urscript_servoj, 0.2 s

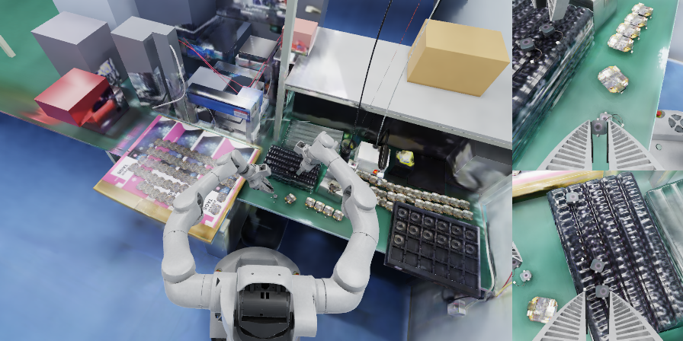R joints 7 -31 -76 -62 21 -64 54, 682 -202 135, 23 14 -96, 76 -64 8, 28. L joints 7 20 74 -54 -20 22 -60, 604 -50 61, 3 -57 -82, -100 -5 0, 19. Camera -145 30 1332, 57 0 -82, 3 -100 2
servoj([0.1197, -0.5370, -1.3331, -1.0799, 0.3625, -1.1206, 0.9415]) # right
rq_move(195) # right
servoj([0.1170, 0.3458, 1.2912, -0.9367, -0.3482, 0.3844, -1.0472]) # left
rq_move(214) # left

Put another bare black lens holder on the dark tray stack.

servoj([0.1222, -0.5714, -1.3215, -1.2592, 0.3927, -1.3175, 0.9229]) # right
rq_move(183) # right
servoj([0.0893, 0.3449, 1.2242, -1.0255, -0.4011, 0.6293, -0.9374]) # left
rq_move(241) # left
